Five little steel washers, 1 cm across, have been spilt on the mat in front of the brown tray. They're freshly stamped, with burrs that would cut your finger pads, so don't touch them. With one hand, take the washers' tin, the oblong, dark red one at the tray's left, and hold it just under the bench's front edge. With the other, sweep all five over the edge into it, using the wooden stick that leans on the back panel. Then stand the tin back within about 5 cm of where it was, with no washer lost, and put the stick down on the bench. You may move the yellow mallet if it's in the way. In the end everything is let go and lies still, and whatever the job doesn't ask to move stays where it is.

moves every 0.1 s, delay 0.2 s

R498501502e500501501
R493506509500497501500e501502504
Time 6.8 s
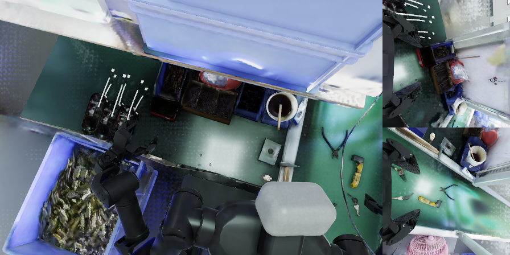C579 R674789246494583556599500510093e631766158 L460788309549557565580500440093e465770194

R485511520501493502500e502504509
R477517530501490503500e503506513
R469520537501488503500e503508517
R460522543502485503500e503509520
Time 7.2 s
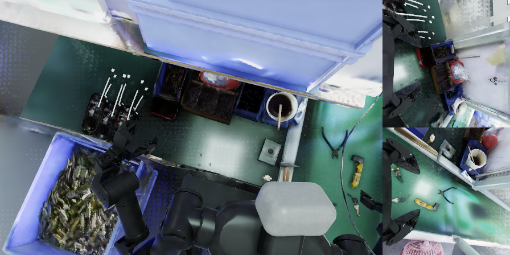C579 R670793252490582556599501516093e631767160 L460788309549557565580500440093e465770194

R450523547503483504500e503509522
R442524549503481504500e504509524
R435523549503480503500e504509527
R428522546503479503500e504508528
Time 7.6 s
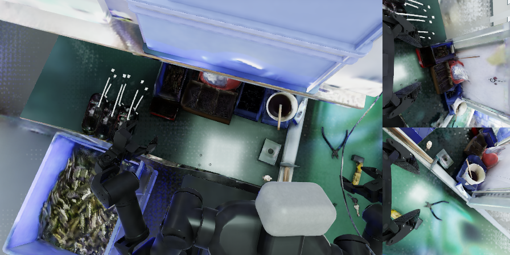C579 R650803272472579554591505541093e632771169 L460788309549557565580500440093e465770194

R422520541504478503500e504507527
R420519535504479502500e503506527
R419518528503479502500e503505526
R420516520503479502500e503503526
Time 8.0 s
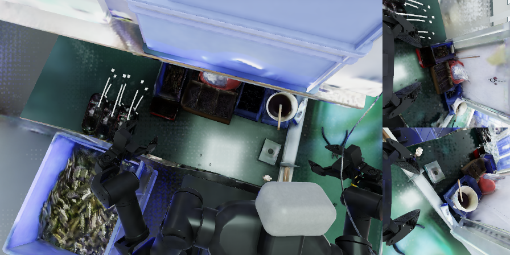C579 R620811289454575547575504566093e634774180 L460788309549557565580500440093e465770194

R425515512503481501500e503502522
R431514505503483501500e502501519
R439513500503485501500e502501517
R449513497502487500500e502500515
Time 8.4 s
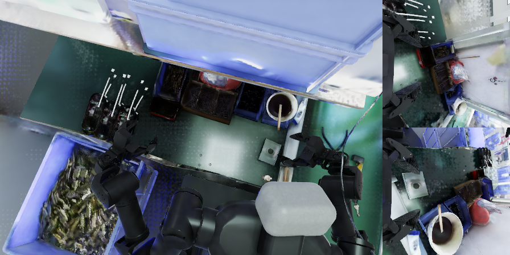C579 R592817295443572538557502582093e634775188 L460788309549557565580500440093e465770194

R459511495501490500500e502500513
R471508495501493500500e501500509
R484505496500495500500e501500505
R494502498e501500502
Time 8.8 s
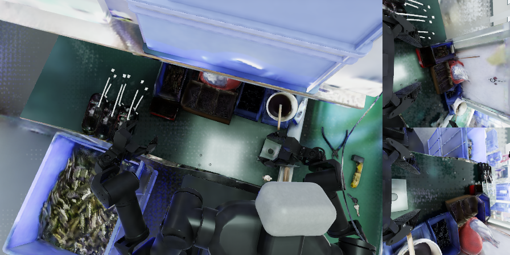C579 R573821294436571531543500590093e635775194 L460788309549557565580500440093e465770194

hold
hold
hold
hold
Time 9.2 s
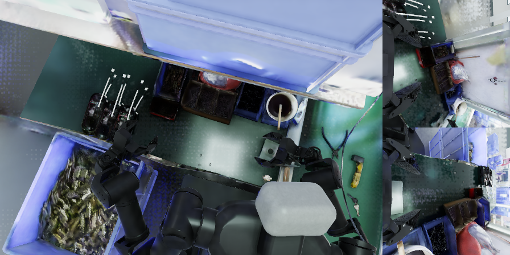C579 R570822294436571529540500592093e635775195 L460788309549557565580500440093e465770194

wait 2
L501500503e500501501
L505501512502500499500e499502505
L511503524505501498500e499505511
L518504534507502497500e499507516
L524504544509501496500e499509521
L530502552510501495500e499509526
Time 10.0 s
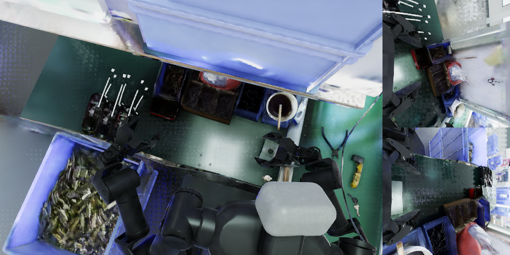C579 R570822294435571528540500592093e635775195 L463789318551552569580502440093e464771198

L536501556511501493500e498509530
L541499560511500493500e498509533
L544500560510499493500e499508535
L547497560510498492500e499506537
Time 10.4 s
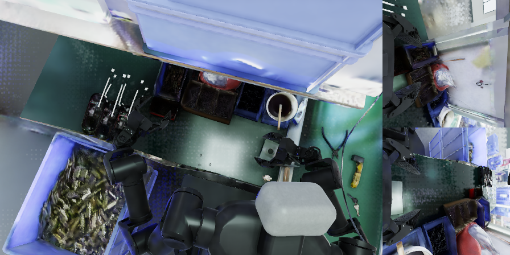C579 R570822294435571528540500592093e635775195 L476789341553536577581505441093e464775210

L547498557509497492500e499504537
L545499552508496493500e499502537
L541501548506495494500e500501536
L536503543504494495500e500499535
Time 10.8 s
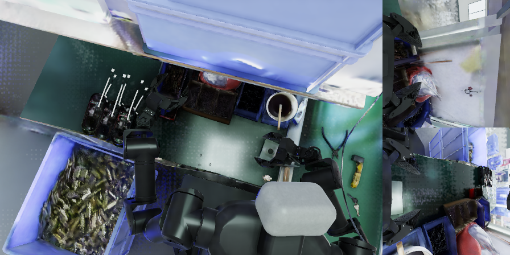C579 R570822294435571528540500592093e635775195 L491787363551520583585505447093e463777222

L530504538503493495500e499497533
L523507533502492496500e499496530
L516510528501492498500e499495527
L511511523501492499500e499495524
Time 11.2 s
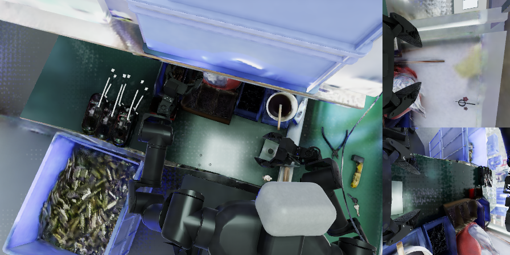C579 R570822294435571528540500592093e635775195 L502787380542510590591501458093e463776236

L505510519500492500500e499495520
L502510514500494500500e499495516
L500506510500496500500e499496512
L500505505e500498506
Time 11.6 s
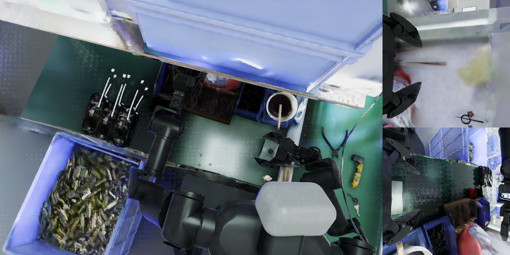C579 R570822294435571528540500592093e635775195 L505791390530508595595499470093e463774245

L501501502e500499503
hold
hold
hold
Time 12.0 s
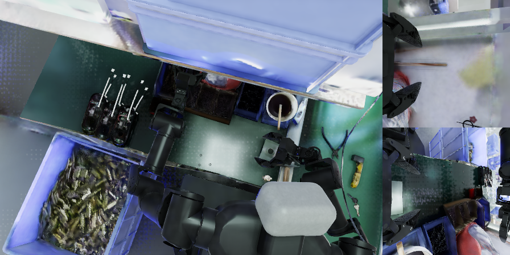C579 R570822294435571528540500592093e635775195 L505792392528509596596500472093e463773247

hold
L500500502500499500460
L500500503500499500460
L502500504500500500460
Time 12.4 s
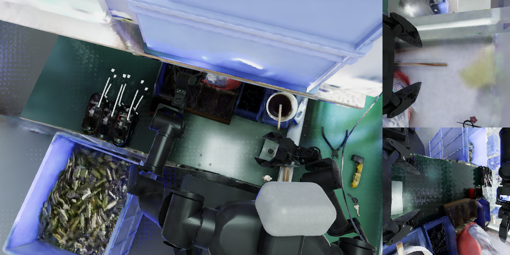C579 R570822294435571528540500592093e635775195 L505792392527509596596500473088e463773248

L502501503500500500461
L502500503500500500476
L502500503500500500486
L503500504500500500495
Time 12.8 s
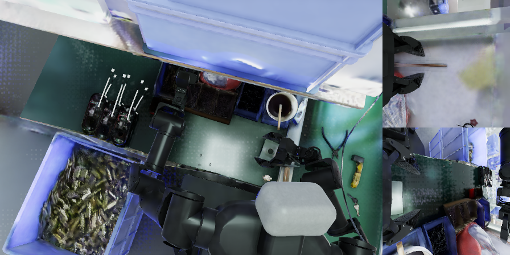C579 R570822294435571528540500592093e635775195 L505792393527509596596500473041e463773249

L503501503
L503501503
L502501503
L502501501
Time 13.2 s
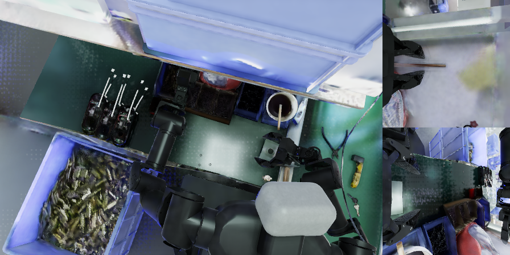C579 R570822294435571528540500592093e635775195 L505792395527509596596500473033e464773250

hold
hold
hold
hold
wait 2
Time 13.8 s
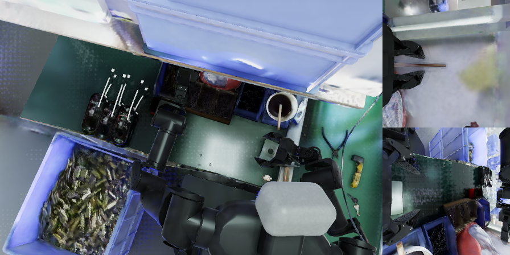C579 R570822294435571528540500592093e635775195 L506792395527509596596500473033e465773251

hold
L500500500500500500467
L500500500500500500467
L500500500500500500478
L500500500500500500492
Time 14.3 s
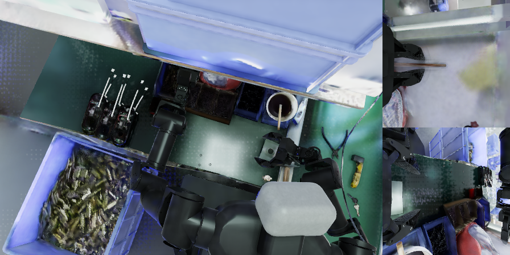C579 R570822294435571528540500592093e635775195 L506792395527509596596500473008e464773250

L500500500500500500492
L500500500500500500492
L498478494
L496457488
L492445480500503502492
L491449473498506503492
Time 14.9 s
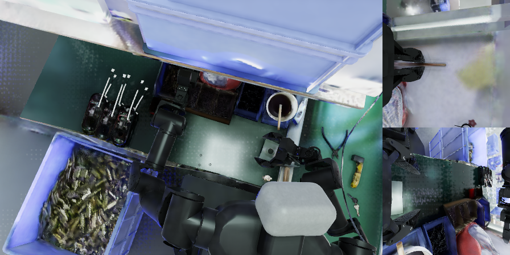C579 R570822294435571528540500592093e635775195 L506785393527510596596499473008e460771248

L488457464495510504492
L487463458493512505492
L484466456493513506492
L485466456493513506492
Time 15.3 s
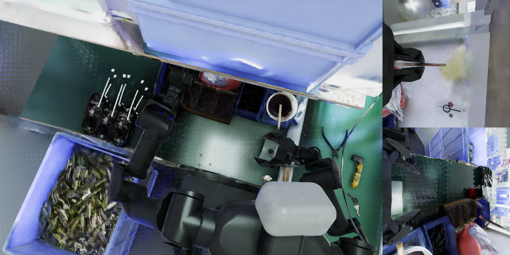C579 R570822294435571528540500592093e635775195 L502769378539520590592499460008e444763242

L483467457493512506492
L484466457493513506492
L488478477497507504492
L493489496
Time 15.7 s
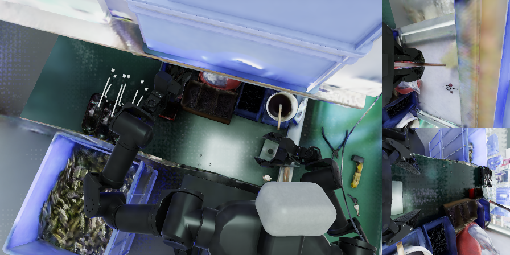C579 R570822294435571528540500592093e635775195 L498759361553532578583499444008e432752235

hold
hold
hold
L499501499499500501492e498497501
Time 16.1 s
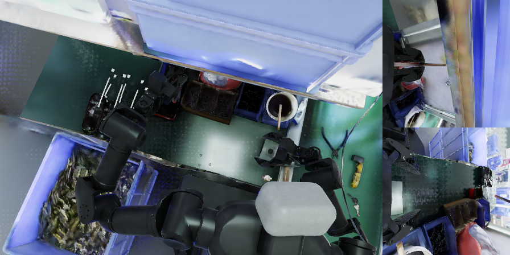C579 R570822294435571528540500592093e635775195 L496755358555534576581500441008e429747234

L495509498498501505492e494490501
L488518497496502511492e489481503
L483527495494503516492e485471506
L480531494493504520492e484462509
L480536492491506523492e485456515
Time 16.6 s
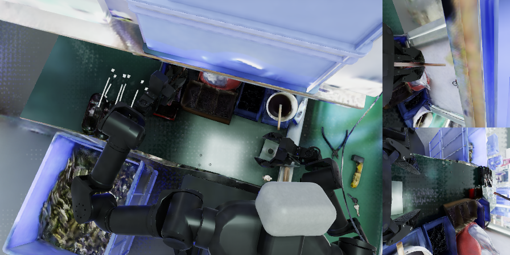C579 R570822294435571528540500592093e635775195 L492762356552545573579508439008e426740235

L482538490490508525492e488451523
L487539489490511526492e494450531
L495541488489514527492e501452540
L504543487488516527492e510457549
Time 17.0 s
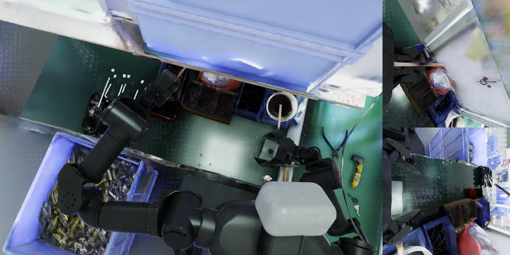C579 R570822294435571528540500592093e635775195 L485777352539570560565524428008e422722244

L515544484488518525492e519465554
L526547480488519522492e528477557
L536550475488521519492e535489557
L544552469488522516492e541500555
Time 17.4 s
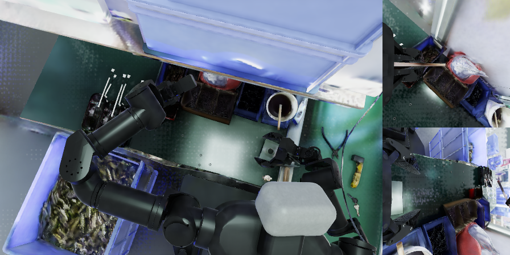C579 R570822294435571528540500592093e635775195 L488793347524588541540530413008e426709261

L550553462488521513492e545511550
L554552455488520510492e547520544
L555548450488519507492e546526535
L552542449489516504492e543529527
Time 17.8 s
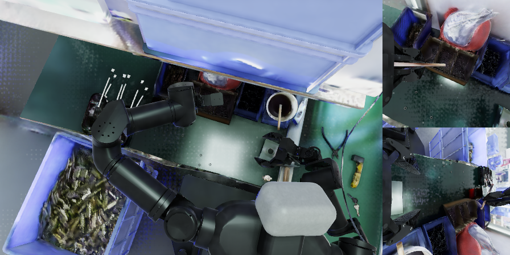C579 R570822294435571528540500592093e635775195 L506813334513597520506519402008e442709282

L547536451490513502492e538529519
L538528457492511501492e532526512
L529519466494508501492e523520507
L517511479497505501492e515512504
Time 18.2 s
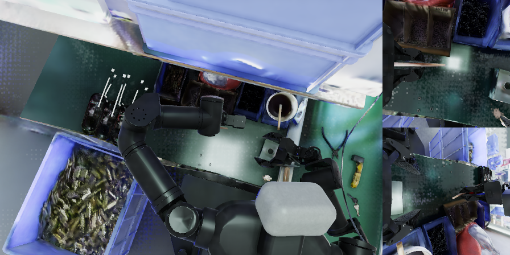C579 R570822294435571528540500592093e635775195 L528831312510600501482503402008e459720293

L508504492e506504502
hold
hold
hold
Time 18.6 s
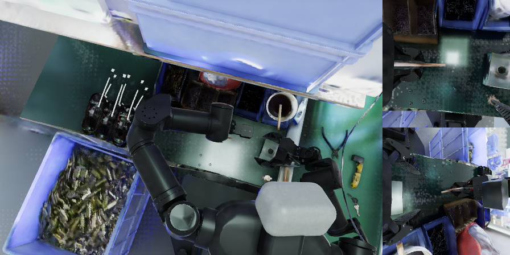C579 R570822294435571528540500592093e635775195 L532833307509600498478500403008e464724294

hold
L500508501e501504500
L500522501e504511499
L499527499e505513499
L498516497e503507499
L499504499
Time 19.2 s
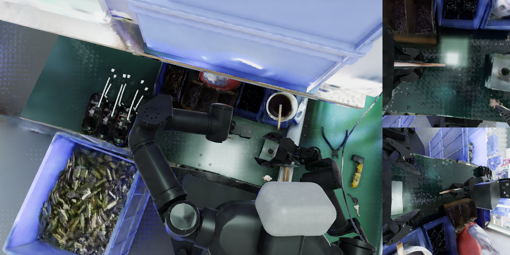C579 R570822294435571528540500592093e635775195 L532840307509600498478500403008e465726294

hold
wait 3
L501502500
L500503500
L500504499
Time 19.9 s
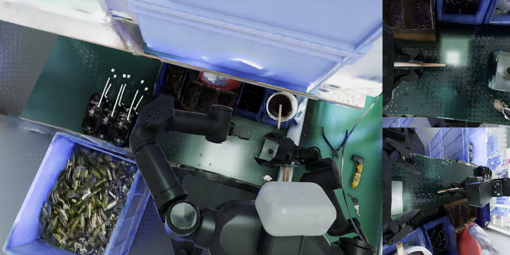C579 R570822294435571528540500592093e635775195 L532841307509600498478500403008e466728294

L499505499
L500505499
L500505499
L500504500
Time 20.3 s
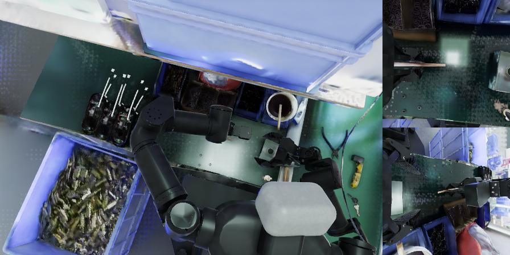C579 R570822294435571528540500592093e635775195 L532842307509600498478500403008e466729294

L499504499
L499505499
L500505499
L500500500
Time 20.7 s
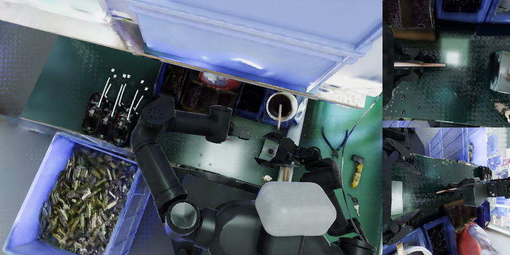C579 R570822294435571528540500592093e635775195 L532843307509600498478500403008e466729294

hold
L500500499
L499500499
hold
L499498499500500500534
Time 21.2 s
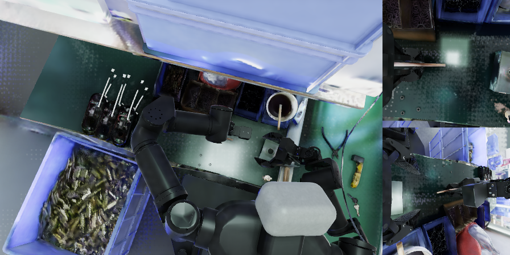C579 R570822294435571528540500592093e635775195 L532843307509600498478500403008e466729294

L499497500500500500534
L489478498499500498528
L479460494498500495512
L467456493498499491500
